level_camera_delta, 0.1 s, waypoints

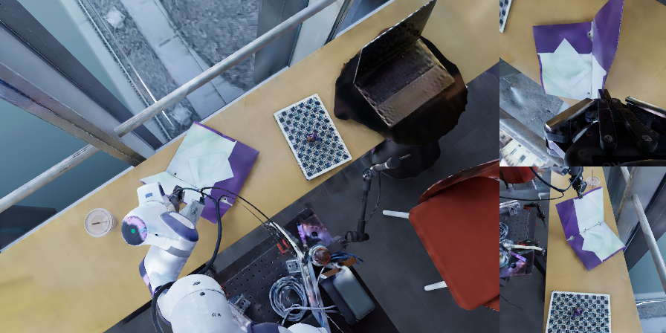R -208 1195 73, 13 96 25, -42 28 -86, 2. Camera 1430, 1 99 15, 100 -1 0

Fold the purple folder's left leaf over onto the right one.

R517495551478501512498
